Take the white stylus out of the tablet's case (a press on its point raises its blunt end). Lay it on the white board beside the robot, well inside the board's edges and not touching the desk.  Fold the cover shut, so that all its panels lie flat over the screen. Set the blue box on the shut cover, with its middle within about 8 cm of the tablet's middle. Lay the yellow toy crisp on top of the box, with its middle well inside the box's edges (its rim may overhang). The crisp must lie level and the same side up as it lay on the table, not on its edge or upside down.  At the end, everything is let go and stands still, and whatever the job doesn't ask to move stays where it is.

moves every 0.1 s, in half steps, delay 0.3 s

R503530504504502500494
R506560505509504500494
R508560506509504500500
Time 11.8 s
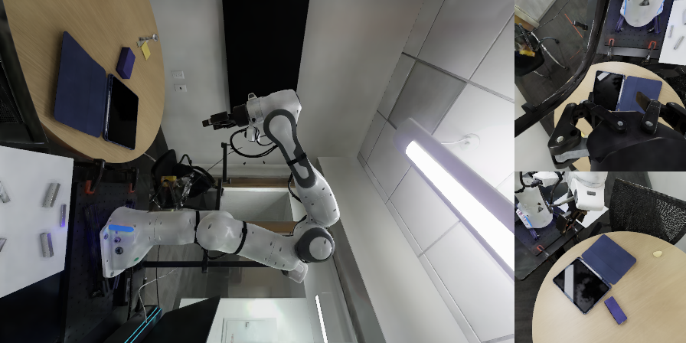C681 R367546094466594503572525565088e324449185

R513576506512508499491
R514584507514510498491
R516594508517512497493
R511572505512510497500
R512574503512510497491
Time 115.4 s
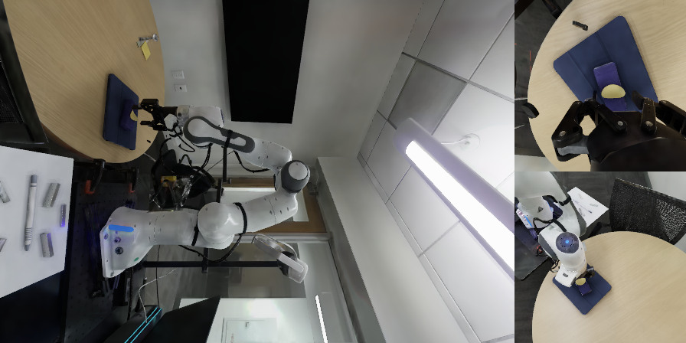C681 R364618073500600501600500499074e334461135

R491448509
R493480510
R495498506
R496504503
R499504497
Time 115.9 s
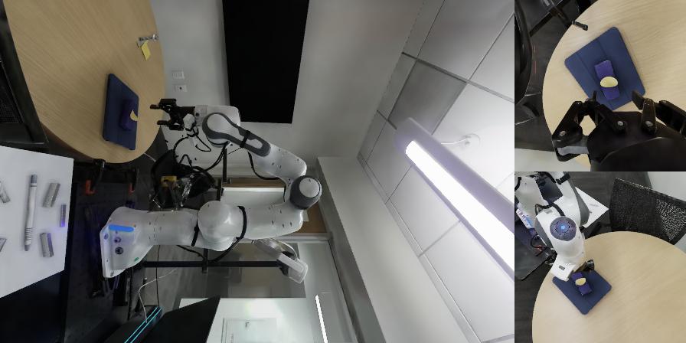C681 R363603073500600500600500499074e333455148

R502502496
R504502495
R506502496
R504502495
R504502497
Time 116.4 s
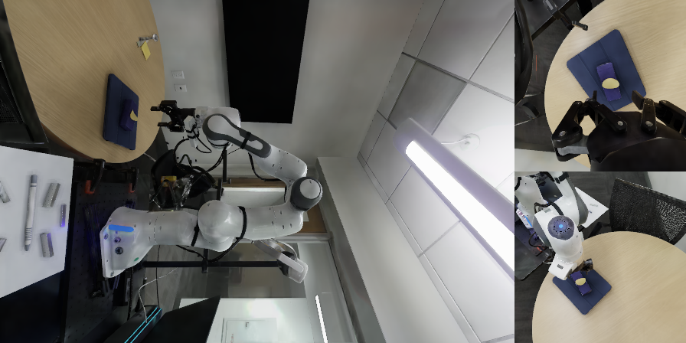C681 R362603074500600500600500499074e332454149

R502502496
R502502496
R502502496
R502502496
hold
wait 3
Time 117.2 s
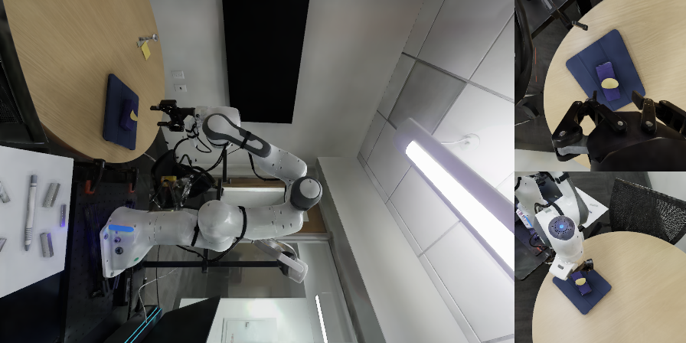C681 R363604074500600500600500499074e332455148

hold
hold
hold
hold
hold
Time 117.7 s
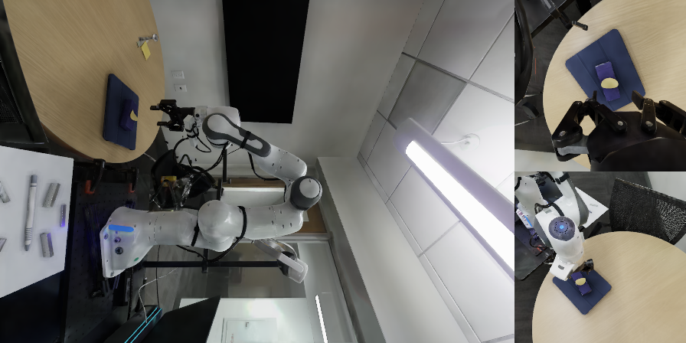C681 R363604073500600501600500499074e332455148

hold
hold
hold
hold
hold
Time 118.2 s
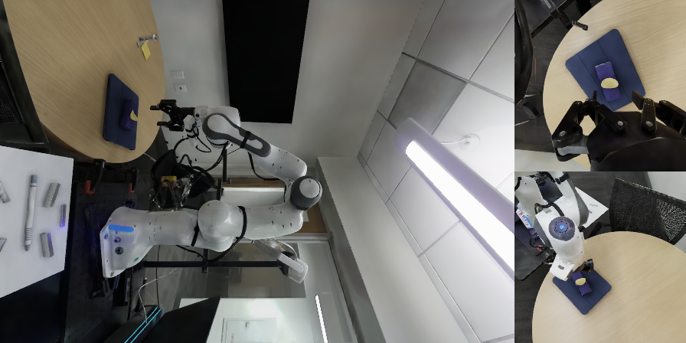C681 R363604073500600501600500499074e332455148

hold
hold
hold
hold
hold
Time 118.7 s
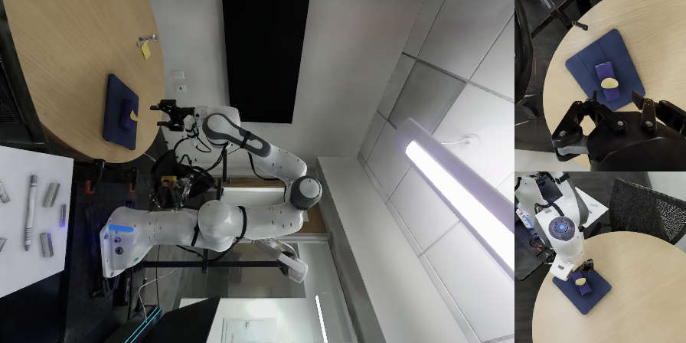C681 R363604073500600501600500499074e332455148

done
